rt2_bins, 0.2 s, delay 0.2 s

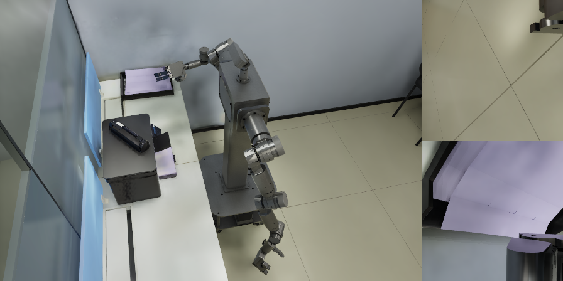R 328 -697 96, 34 -57 -74, -89 5 -44, 116, tips -59 -31 151, -97 -162 147, -74 -183 144, -5 -90 65. L -87 617 -340, -84 43 -33, 47 29 -83, 123, tips -62 49 146, -92 187 128, -70 213 122, -11 105 32. Base. Camera 441 1272 1636, -14 -64 -76, -98 21 0

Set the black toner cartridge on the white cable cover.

0 118 135 155 132 136 132 12 128 128 128 128 128 128 128 128 128 128 128 128 128 128 128 128 128 128 11 128 128 128 128 128 128 128 128 128 128 128 128 128 128 128
